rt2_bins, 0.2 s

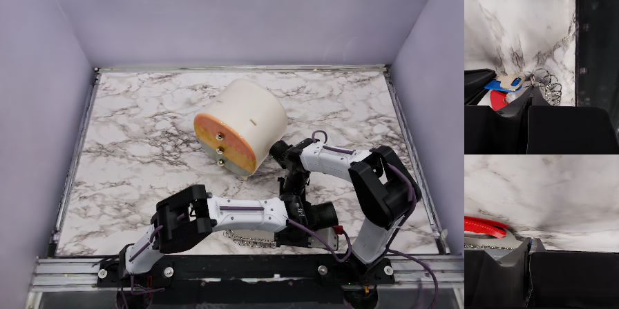R 152 -122 23, -27 12 -96, -17 -98 -7, 3. L 93 -108 35, 7 -20 -98, -98 16 -10, 2. Camera -164 38 965, 49 0 -87, -1 -100 0

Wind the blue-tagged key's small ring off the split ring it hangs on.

0 127 128 128 128 128 128 255 127 128 128 128 128 128 255
